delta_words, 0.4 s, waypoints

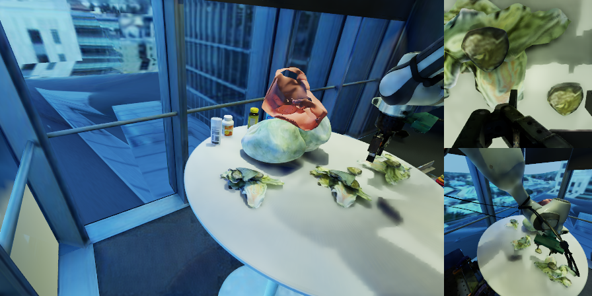R 563 376 659, 0 100 0, -77 0 -64, 76. Camera 444, 2 48 88, 100 -5 0

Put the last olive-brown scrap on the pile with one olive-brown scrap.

R left 42 down 25 near 2 ccw 2 tipright 1 close 1
